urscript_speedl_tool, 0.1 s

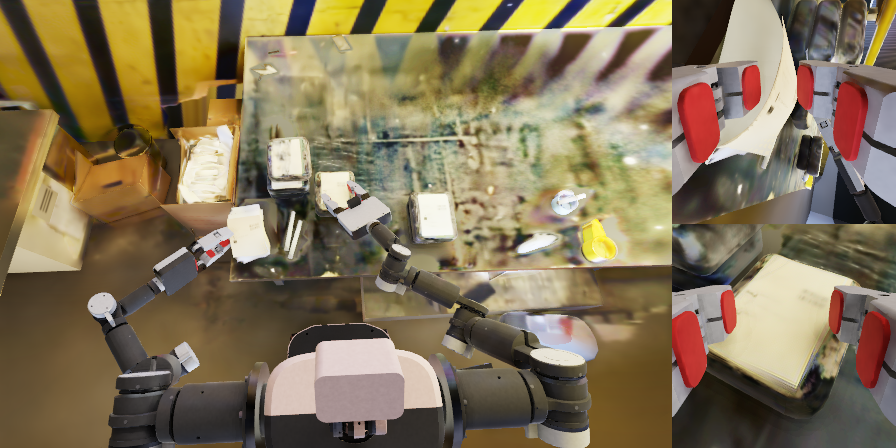R 11 1174 585, -40 56 72, 88 2 48, 88. L -365 1180 417, 64 32 70, 22 -95 23, 38. Camera 1251, 0 93 36, 100 0 0

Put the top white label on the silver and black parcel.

speedl(in_tool([-0.038, -0.007, -0.047, -0.09, 0.00, 0.06]), a=5) # right
rq_move(43) # right
speedl(in_tool([-0.007, 0.008, 0.014, 0.00, 0.00, 0.00]), a=5) # left
rq_move(164) # left
